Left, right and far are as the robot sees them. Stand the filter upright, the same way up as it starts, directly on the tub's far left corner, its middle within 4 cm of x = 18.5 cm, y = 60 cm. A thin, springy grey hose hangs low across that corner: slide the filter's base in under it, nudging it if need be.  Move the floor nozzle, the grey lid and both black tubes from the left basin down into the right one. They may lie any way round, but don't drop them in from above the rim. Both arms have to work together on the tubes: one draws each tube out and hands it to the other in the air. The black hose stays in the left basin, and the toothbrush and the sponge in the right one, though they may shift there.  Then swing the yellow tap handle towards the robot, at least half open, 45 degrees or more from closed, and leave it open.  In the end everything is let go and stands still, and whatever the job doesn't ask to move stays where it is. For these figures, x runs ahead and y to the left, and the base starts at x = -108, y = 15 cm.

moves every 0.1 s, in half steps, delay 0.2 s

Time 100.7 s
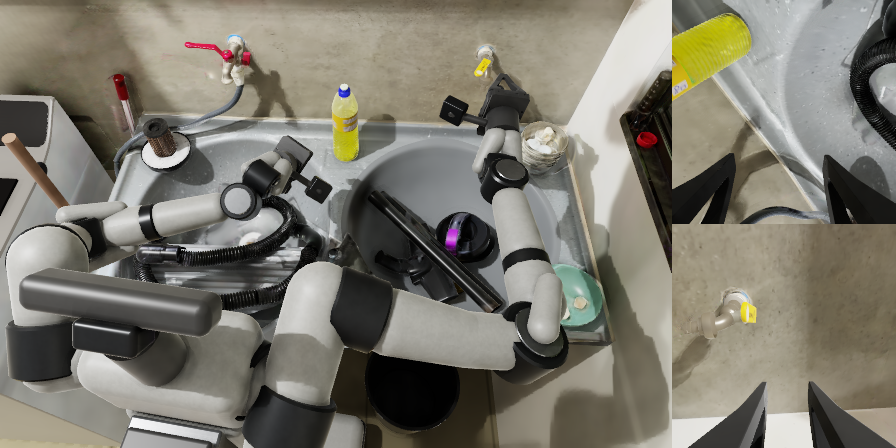C557 R578658438516500599506400499025e559650306 L476707428512574566444560442058e389674358

hold
hold
hold
hold
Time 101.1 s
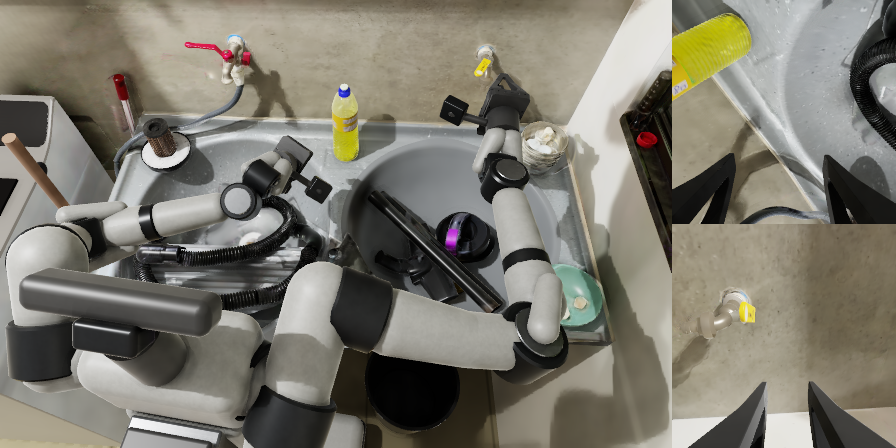C557 R578658438516500599506400499025e559650306 L476707428512574566444560442058e389674358

hold
hold
hold
hold
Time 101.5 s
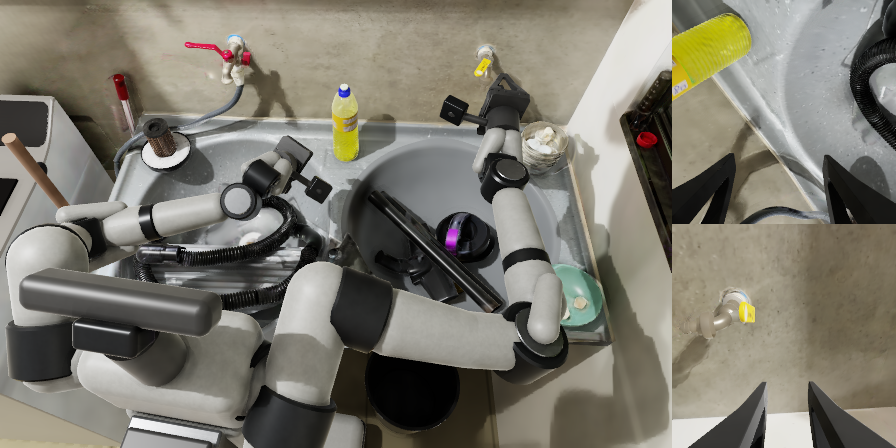C557 R578658438516500599506400499025e559650306 L476707428512574566444560442058e389674358

hold
hold
hold
hold
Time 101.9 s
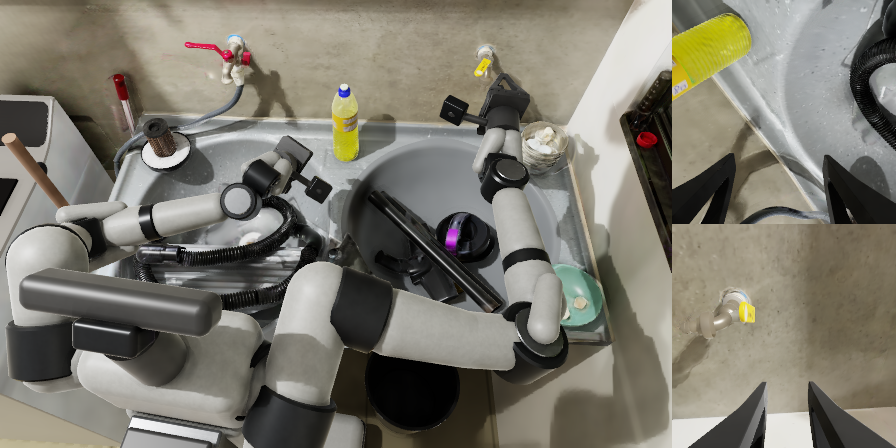C557 R578658438516500599506400499025e559650306 L476707428512574566444560442058e389674358

done
